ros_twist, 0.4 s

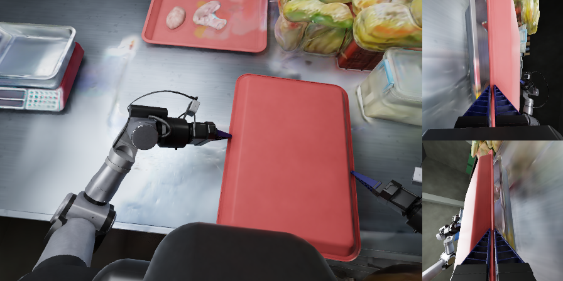R 346 -423 115, 71 60 -38, 0 -54 -84, 11. L 433 -27 117, 27 -85 -44, -5 -47 88, 10. Camera 146 2 777, 37 4 -93, 10 -100 0

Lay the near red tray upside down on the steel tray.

right_twist: {linear: {x: -0.002, y: -0.002, z: -0.049}, angular: {x: -0.03, y: 0.01, z: 0.01}}
right_gripper: {position: 0.000}
left_twist: {linear: {x: -0.006, y: 0.003, z: -0.058}, angular: {x: 0.00, y: 0.01, z: 0.01}}
left_gripper: {position: 0.000}
